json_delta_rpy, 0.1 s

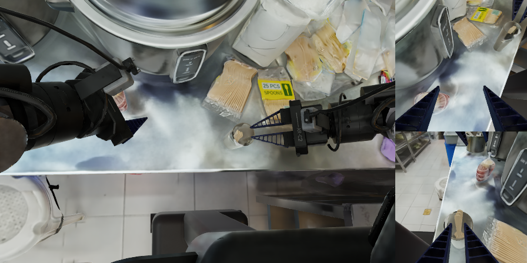R 261 -22 141, -5 90 -43, 100 6 0, 21. L 309 248 197, 35 -62 -70, -87 -49 -1, 77. Camera 148 201 722, 19 -15 -97, -2 -99 15

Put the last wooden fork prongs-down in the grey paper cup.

{"right": {"position": {"x": 1.1, "y": -12.2, "z": 18.1}, "rotation": {"roll": 0.0, "pitch": 0.0, "yaw": 0.2}, "grip": 0.30}, "left": {"grip": 0.75}}
